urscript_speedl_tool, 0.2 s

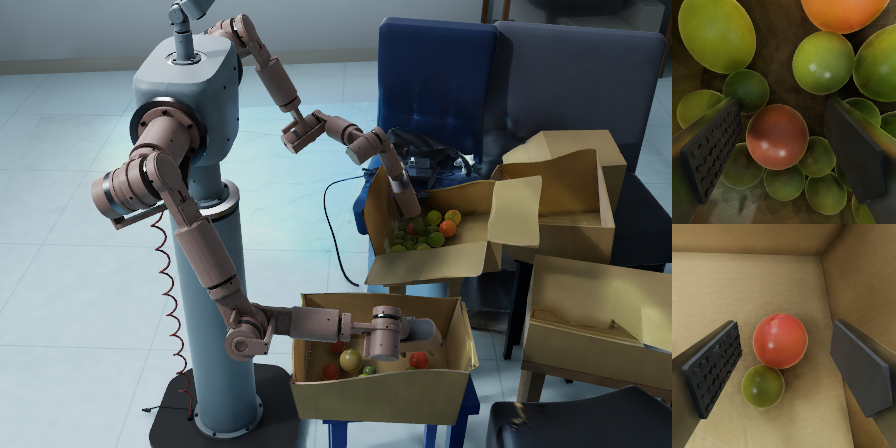R 197 1293 1345, 29 81 51, 96 -24 -16, 60. L 242 1247 1820, 39 92 7, 12 2 -99, 54. Camera 1400, 0 56 83, 100 0 0

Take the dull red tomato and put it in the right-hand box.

speedl(in_tool([0.000, 0.000, 0.000, 0.00, 0.00, 0.00]), a=5) # right
rq_move(67) # right
speedl(in_tool([0.001, -0.002, -0.054, 0.03, -0.03, 0.00]), a=5) # left
rq_move(89) # left
